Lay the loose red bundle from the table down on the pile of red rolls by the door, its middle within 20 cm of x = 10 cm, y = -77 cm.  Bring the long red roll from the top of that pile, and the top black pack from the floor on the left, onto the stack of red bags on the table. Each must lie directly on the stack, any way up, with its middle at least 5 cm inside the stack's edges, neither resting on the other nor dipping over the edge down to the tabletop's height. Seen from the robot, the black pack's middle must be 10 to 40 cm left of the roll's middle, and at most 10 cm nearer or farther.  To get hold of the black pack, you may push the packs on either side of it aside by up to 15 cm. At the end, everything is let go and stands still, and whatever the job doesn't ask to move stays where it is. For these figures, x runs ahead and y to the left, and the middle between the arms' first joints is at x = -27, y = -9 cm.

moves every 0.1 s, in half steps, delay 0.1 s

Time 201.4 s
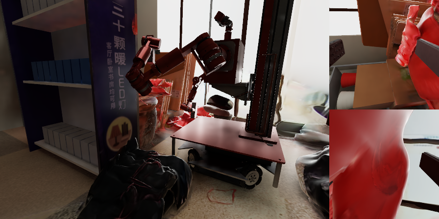C513 R593603677544525586511403522093e577518611 L483468551512513598499599487094e469505427

R502524499492500502500
R500524500492500502500
R500524500493500504500
R500524500495500503500e511508514
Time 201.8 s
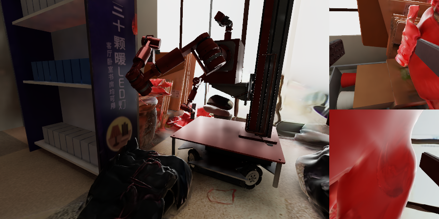C513 R594608677543530585513405527093e578519612 L483468551512513598499599487094e469505427

R500524500495500503500e513508513
R498512489
R491500480
R486498476
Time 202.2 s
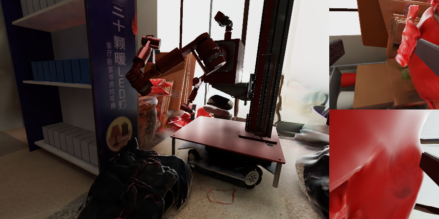C513 R593610676543532584514405529093e579521612 L483468551512513598499599487094e469505427

R486498473
R487498475497500499500
R487500475
R489500474
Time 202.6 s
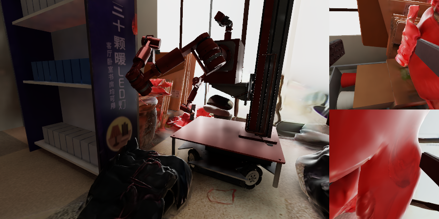C513 R591610670543533584514405530093e578520609 L483468551512513598499599487094e469505427

R488500477
R490496478498500501500
R488492477e497488506
R488490477497498502500e497488506
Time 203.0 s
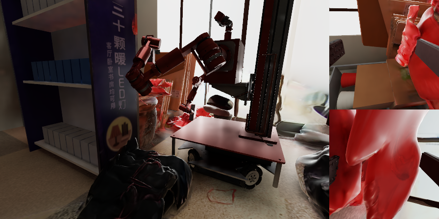C513 R589609665543533584514406530093e577519607 L483468551512513598499599487094e469505427

R490490478
R488488479
R487490478498500501500
R488490477
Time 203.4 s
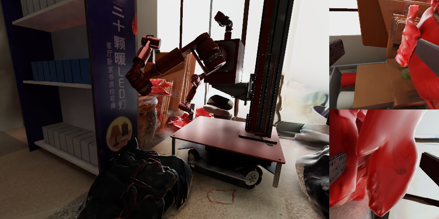C513 R586607660542535583515407532093e575516607 L483468551512513598499599487094e469505427

R491490480498500501500
R481462465493500504500e483452515
R472430445490500506500e474418522
R478454467493500504500
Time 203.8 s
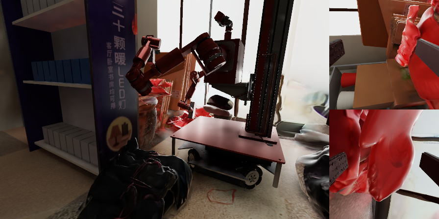C513 R582598651541540582517408536093e572510608 L483468551512513598499599487094e469505427

R492490495
hold
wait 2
L500512504501500502500e503510498
L497544515503500505500e511532496
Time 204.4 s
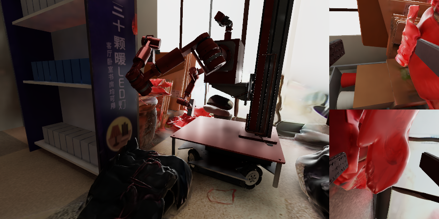C513 R581597651541541581518409537093e571505609 L483470551512513598499599487094e470508426

L498586524504498507500e523560491
L510622529505500509500e537584485
L534648526508502514500e552600478
L562656519511506514500e566606470
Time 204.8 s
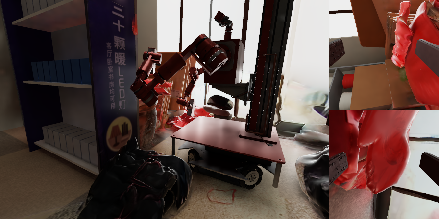C513 R581597651541541581518409537093e571505609 L486494557511509599491599492094e478522423

L594654505511510514500e577602466
L619636490514512515500e584594462
L634612479515514514500e586580461
L629582475515512510500e578562463
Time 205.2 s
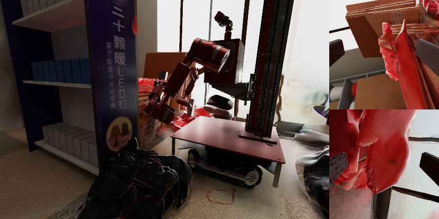C513 R581597651541541581518409537093e571505609 L510523556519501598478597503094e493541416

L606550475513510506500e562544471
L564524483508506505500e536524483
L524510493e515508494
L503502498
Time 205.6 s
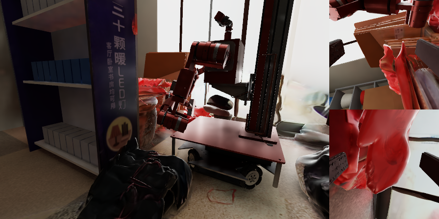C513 R581597651541541581518409537093e571505609 L525530552524496597475596510094e503549411

hold
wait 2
L491506496500498500500e500500493
L464524482497492502500e504498472
L427550459491482505500e510494446
